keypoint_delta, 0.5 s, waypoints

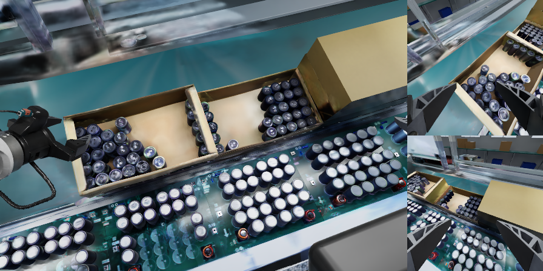R 462 492 316, -55 56 62, 75 1 66, 89. L -310 537 293, 22 72 66, 88 14 -45, 90. Camera 834, 0 89 46, 100 0 0

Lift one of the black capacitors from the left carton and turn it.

L577550591482532457489533470
